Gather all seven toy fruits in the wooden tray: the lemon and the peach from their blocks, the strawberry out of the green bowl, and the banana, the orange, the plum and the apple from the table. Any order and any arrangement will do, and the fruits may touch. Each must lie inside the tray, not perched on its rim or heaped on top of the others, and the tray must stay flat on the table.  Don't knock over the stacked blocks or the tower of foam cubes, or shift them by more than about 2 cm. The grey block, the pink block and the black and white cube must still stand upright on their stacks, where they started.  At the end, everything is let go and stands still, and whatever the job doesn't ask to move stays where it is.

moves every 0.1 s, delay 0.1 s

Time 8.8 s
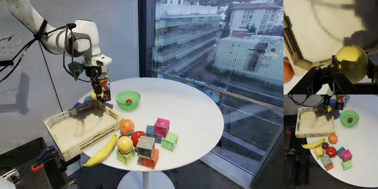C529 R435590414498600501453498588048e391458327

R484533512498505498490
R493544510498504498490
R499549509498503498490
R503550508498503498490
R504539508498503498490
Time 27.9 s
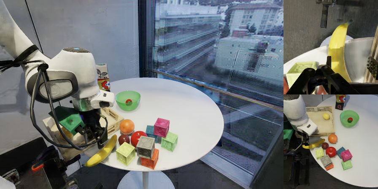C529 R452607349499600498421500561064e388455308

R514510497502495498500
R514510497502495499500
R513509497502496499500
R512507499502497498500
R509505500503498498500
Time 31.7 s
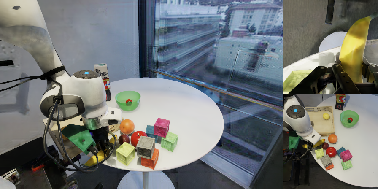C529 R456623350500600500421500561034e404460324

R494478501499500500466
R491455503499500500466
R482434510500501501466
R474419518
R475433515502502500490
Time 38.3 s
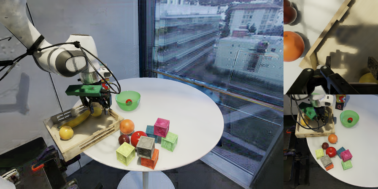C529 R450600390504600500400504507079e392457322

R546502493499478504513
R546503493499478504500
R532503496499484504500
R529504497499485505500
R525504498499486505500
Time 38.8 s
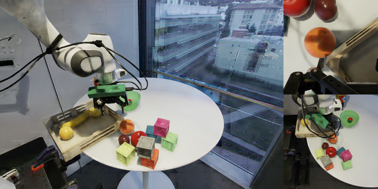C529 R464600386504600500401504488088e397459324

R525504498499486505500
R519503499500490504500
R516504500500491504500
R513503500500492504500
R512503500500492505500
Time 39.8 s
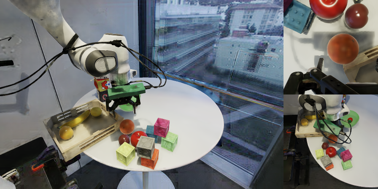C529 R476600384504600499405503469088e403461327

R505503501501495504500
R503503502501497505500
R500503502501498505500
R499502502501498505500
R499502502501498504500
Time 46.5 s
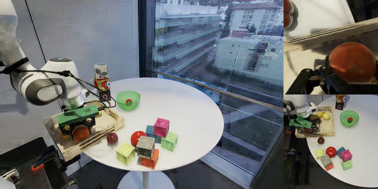C529 R427618372500600500414500450072e391457323

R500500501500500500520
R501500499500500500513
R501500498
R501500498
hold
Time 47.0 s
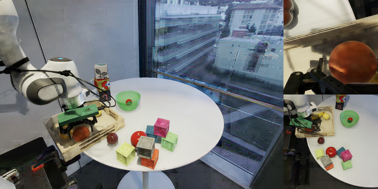C529 R427618372500600500413500450088e390457322

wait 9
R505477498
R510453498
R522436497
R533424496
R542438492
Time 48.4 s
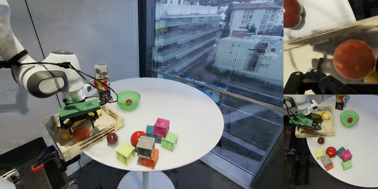C529 R431607373499600500413499451088e386455316

R547456488
R549480486498499499488
R549498486497499500488
R547510488496498500490
R542516491496498501500
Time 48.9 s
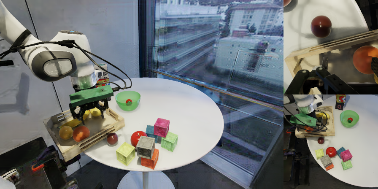C529 R447597370500600503413502451076e383454308

R538518494496498501500
R529514497497498500500
R525513498
R522511498
R520510498
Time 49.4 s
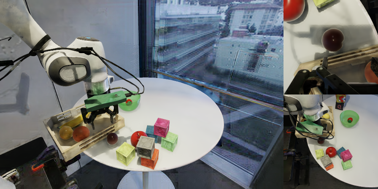C529 R455602369499600501413499451075e391456315

R519508497
R518508498
R517507498
R517507498
R516507498
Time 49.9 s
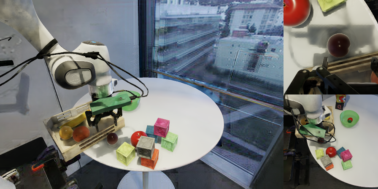C529 R458605369499600500413499450075e394457318

R514505499
R511503499
R509501500
R508500500
R508500500
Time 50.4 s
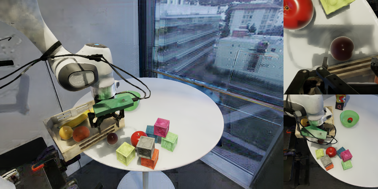C529 R460606369499600500413499450075e396457320

R507500499
R506500499
R504500500
hold
hold
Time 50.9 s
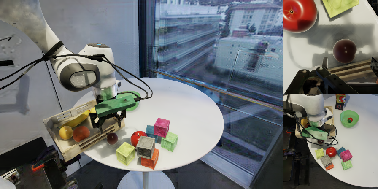C529 R462606368500600500413500450075e397457320

hold
hold
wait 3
R500510499
R500520498
R500530498
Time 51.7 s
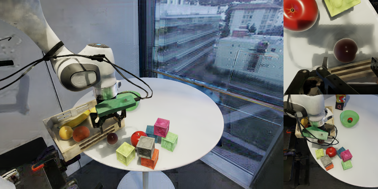C529 R462607369500600500414500450075e399458321

R499536498
R498538499
R499538500
R500527500
R501516501
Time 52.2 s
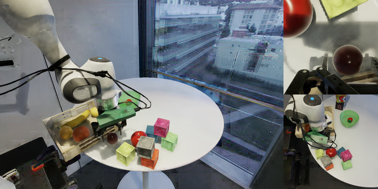C529 R461620367500600499414500450075e405462328

R502506502
R502501502
R501499502
hold
R500499501501500500460
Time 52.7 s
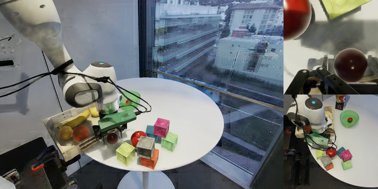C529 R462621368500600499414500450075e408464330

R500499501500500500460
R499499500500500500460
R499500500500500500460
R499500500500500500460
R499500499500500500460
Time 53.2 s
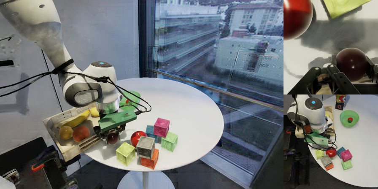C529 R462621368500600500414500450048e407463330

R499500499500500500460
R499500499500500500460
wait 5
R499500499
R496477500
R493453501
R491430502
R489413503
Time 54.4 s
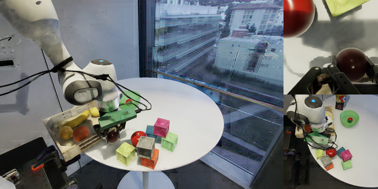C529 R462612370500600501414500449048e402460324

R489429499
R484441505
R479455512498502500490
R476466521497502500490
R475470528496502500490
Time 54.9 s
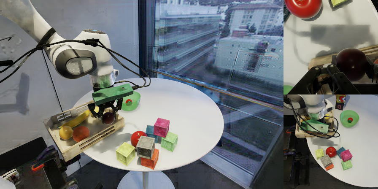C529 R458594375500600503414501449048e389455314

R476473532496502500490
R478474534496502500490
R483489529496502499490
R487505524496502499490
R492523514496502500490
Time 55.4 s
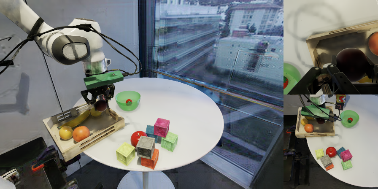C529 R448589387499600503415501448048e387455315

R499537509496503500490
R504547506497503499490
R505552505498503499490
R504539504498502499490
R503536504
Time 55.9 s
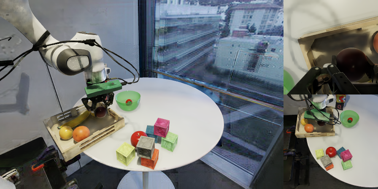C529 R447603388499600501414499449048e392457322

R503530505
R503528506
R503521506
R503519506
R503516506
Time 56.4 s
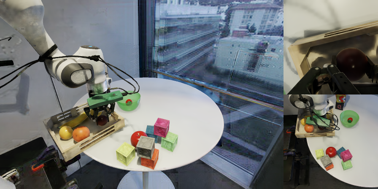C529 R447613387499600500414499449048e399460329

R503515507
R503514507
R504513507
R504512507
R504512507
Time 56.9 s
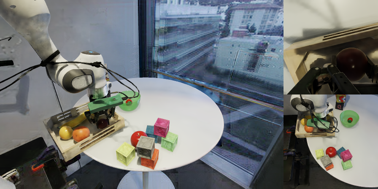C529 R447617387499600500414499449048e401462332

R504511507
R503508507
R503506507
R503503507
R503502507
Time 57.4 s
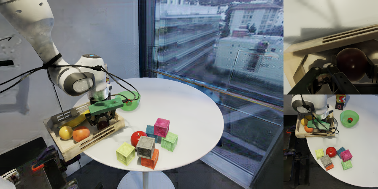C529 R447619387499600500414499449048e403463334

R503502507499501499520
R503502507499501499520
R503502506499501499520
R502502503499501499513
R502501501
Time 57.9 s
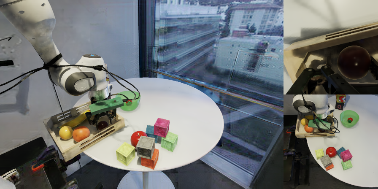C529 R448620389499600500414500450068e403464335

R502500499
R502500498
R501499498
R500499498
hold
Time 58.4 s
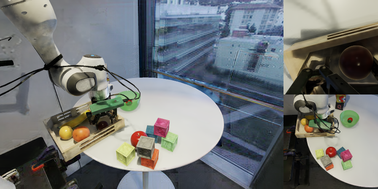C529 R448620389500600500413500450068e403464335

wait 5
R501476501
R502454504501501500500
R509439519504506502500
R515432532506510503500
R520434543508514505500
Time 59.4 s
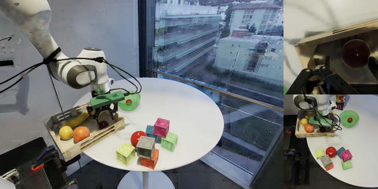C529 R451608394501600502412502453068e400461331

R522441549510516506500
R522452550510516507500
R521460549509515507500
R520473546508514507490
R519484546508513506490
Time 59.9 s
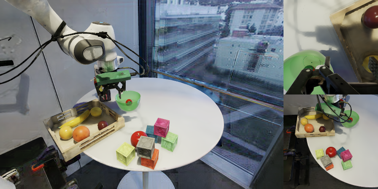C529 R460588411499599514405503470066e397460328

R519500546508513506493
R518511546508513506500
R519521546509512506500
R521527547509512504500
R521531546509512503500
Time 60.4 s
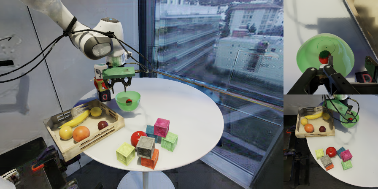C529 R466589424498597523401502485058e402463334

R521533544509511503500
R515525534507508503500
R515524531507507502500
R514522528507507502500
R512521527507507502500
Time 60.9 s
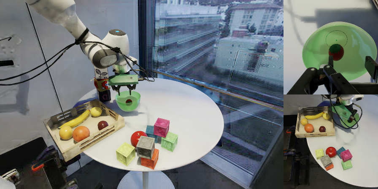C529 R472599435500596529400502495058e410470343

R509517521506506502500
R507517516504504502500
R505516513504503502500
R504515511504503502500
R504514510504503501500
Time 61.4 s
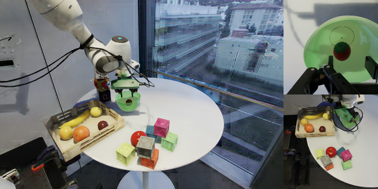C529 R473604438500595531400501498058e413474346

R504513509503502501500
R503513509503502501500
R503512509503502502500
R503512509504502501500
R502509508504501501500
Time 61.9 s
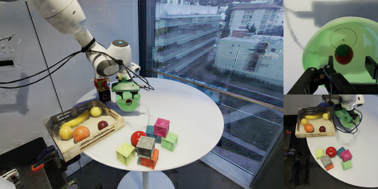C529 R474608439501595531400501499058e414476348

R502506507503501501500
R502504506503501502500
R502502506503501501500
R502502506503501501500
R502503505503501502500
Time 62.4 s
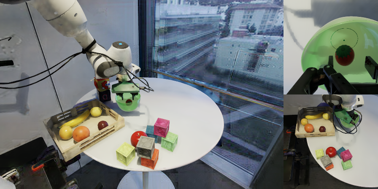C529 R474609439501595532400501500058e415477348

R502503505
R502503503
R502502502
hold
hold
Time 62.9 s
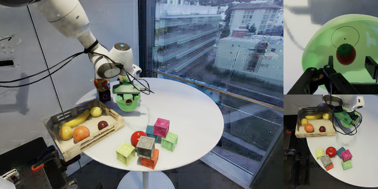C529 R475610440500594534400499501058e417478349

hold
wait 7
R499511503
R498523508
R498535512
R499543517
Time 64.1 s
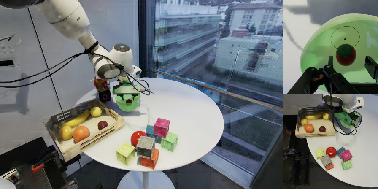C529 R474613441500594534400499500058e418480350

R501534515
R502523512
R503511509
R502503507
R501500506
